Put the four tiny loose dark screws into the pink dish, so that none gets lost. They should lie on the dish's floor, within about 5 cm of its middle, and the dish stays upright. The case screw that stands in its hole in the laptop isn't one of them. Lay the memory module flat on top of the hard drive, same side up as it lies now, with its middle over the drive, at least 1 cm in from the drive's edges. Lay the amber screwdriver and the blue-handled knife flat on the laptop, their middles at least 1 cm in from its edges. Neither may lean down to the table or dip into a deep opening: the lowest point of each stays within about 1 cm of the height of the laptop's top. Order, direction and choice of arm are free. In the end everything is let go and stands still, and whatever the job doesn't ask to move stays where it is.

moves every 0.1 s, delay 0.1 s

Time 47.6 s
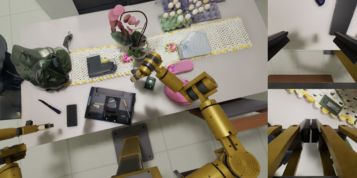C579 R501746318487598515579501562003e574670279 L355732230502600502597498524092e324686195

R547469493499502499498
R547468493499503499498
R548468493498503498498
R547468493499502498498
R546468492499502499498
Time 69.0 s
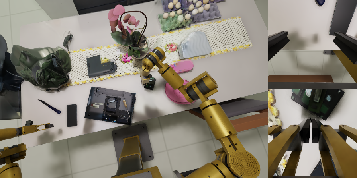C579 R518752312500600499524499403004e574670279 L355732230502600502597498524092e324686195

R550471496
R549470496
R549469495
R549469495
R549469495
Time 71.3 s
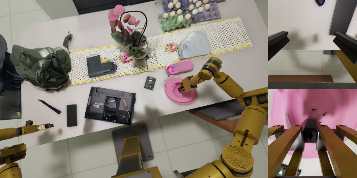C579 R587756300502600499524499403000e644670270 L355732230502600502597498524092e324686195

R485489506502491495515
R485494505501496498500
R490498504501498499500
R492499504501498499500
R494499503500498499500
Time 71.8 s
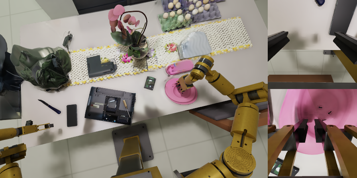C579 R582753303509600503534500406015e634672274 L355732230502600502597498524092e324686195

R493498503500498499500
R494498503
R494499502501498499500
R496499502
R495499502
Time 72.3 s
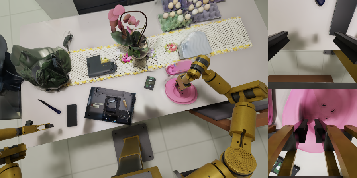C579 R580752304510599504536500407015e630672276 L355732230502600502597498524092e324686195

R496499502500499499500
R497500501
R496500501
R497499501
R497499502500499500500
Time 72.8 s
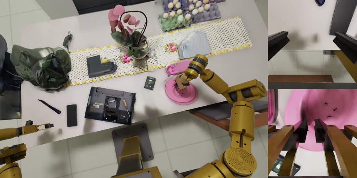C579 R578752305511599504538499407015e628673277 L355732230502600502597498524092e324686195

R498499502
R498500501500499499500
R498500501
R496499501
R497499501501499500500
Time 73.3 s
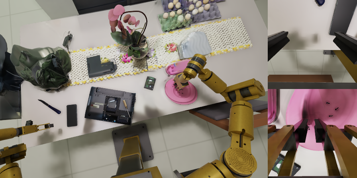C579 R577751306512599504539499408015e626673277 L355732230502600502597498524092e324686195

R497499501
R498500501500499499500
R498500502
R498500501
hold
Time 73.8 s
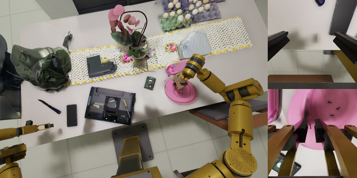C579 R576751306513599505540499408015e624673278 L355732230502600502597498524092e324686195

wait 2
R500501500
R500502500
R500502500
R500502499
R499503499
R499503500
R500503500
R500503499
R500503499
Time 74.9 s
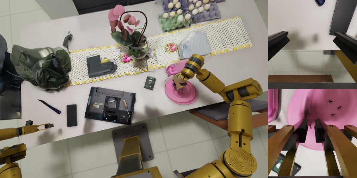C579 R576753306513599505540499408015e624673278 L355732230502600502597498524092e324686195

R500502500
R500502500
hold
R500502499
R500502500
R500502500
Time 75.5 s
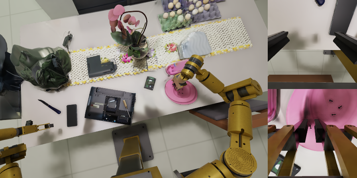C579 R576754306513599505540499408015e624674278 L355732230502600502597498524092e324686195

R500502500
R500502500
R500502500
R501502500
R501502499
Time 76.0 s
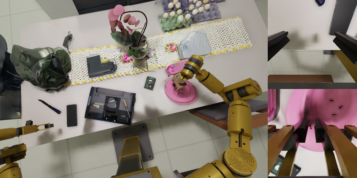C579 R576754306513599505540499408015e624674278 L355732230502600502597498524092e324686195

R500500500
hold
R501500499
R500499499
R500498500
R500498500
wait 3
R500500500500500500485
R500500500500500500485
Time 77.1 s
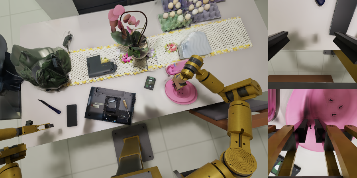C579 R576754306513599505540499408011e624674278 L355732230502600502597498524092e324686195

R500500500500500500493
hold
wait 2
R498487499
R496474498
R496481501
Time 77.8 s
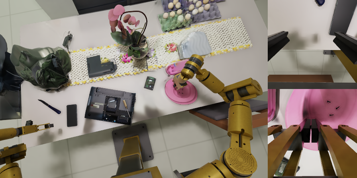C579 R576751305514599504540498409002e624673278 L355732230502600502597498524092e324686195

R498493502
hold
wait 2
R504505499499499501499e508500497
R515515496497497504499e528499490
R530523493496496507499e548496481
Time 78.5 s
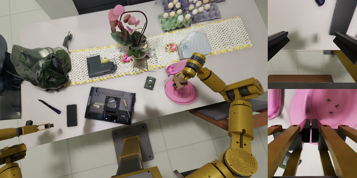C579 R575749305511599504542499409002e626671278 L355732230502600502597498524092e324686195

R541523491496497507499e558491474
R543517491497498505499e552486474
R531510494499499503499e534488481
R517504498e515494491
R506502499
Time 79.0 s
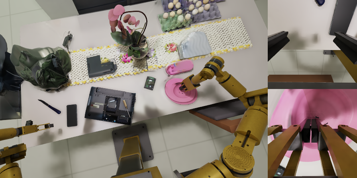C579 R590757302500600500547500412002e647667268 L355732230502600502597498524092e324686195

hold
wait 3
R500499500500500500520
R500498500500500500520
R500484500500500500516
R500469500
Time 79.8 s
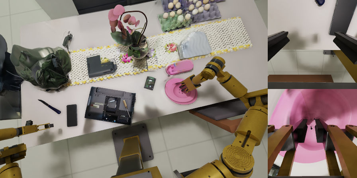C579 R590756301500600499548499412018e648666268 L355732230502600502597498524092e324686195

R515467506
R530471511
R540472511
R541472511
R525483507
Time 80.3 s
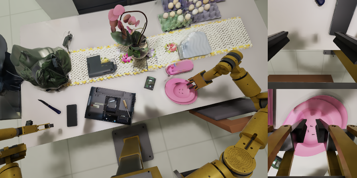C579 R601741304500600499549499413019e653658266 L355732230502600502597498524092e324686195

R509495503
hold
hold
L501502504500497499500e501500500
L505507514499490497500e503500503
L508514526497482496500e506500507
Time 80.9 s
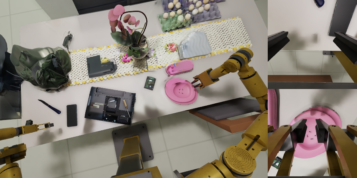C579 R606738306500600499547499412019e656655264 L355732232503600503596497528092e324686195

L506522536496475496500e508500510
L500529543496471498500e510500511
L490534545497470500500e511501512
L482536542498471503500e511501511
L476534535498474505500e510500510
